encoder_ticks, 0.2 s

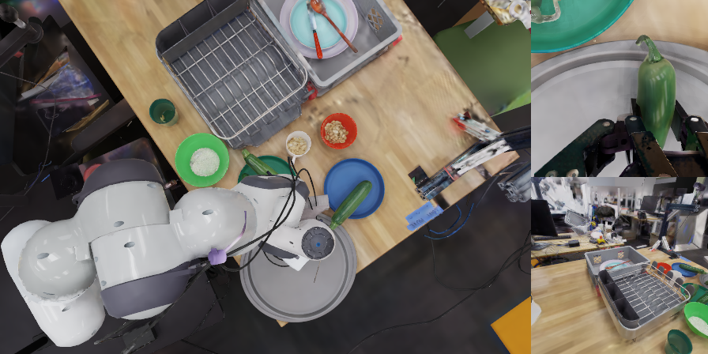R joints 7 36 -20 -128 33 160 68, 501 -163 24, 1 -1 -100, 93 -36 1, 31. Camera 438 -36 1140, 3 6 -100, 90 -43 0
2122,2458,1819,595,2429,3866,2817,31

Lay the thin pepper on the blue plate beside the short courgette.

2175,2390,1758,564,2391,3814,2847,0
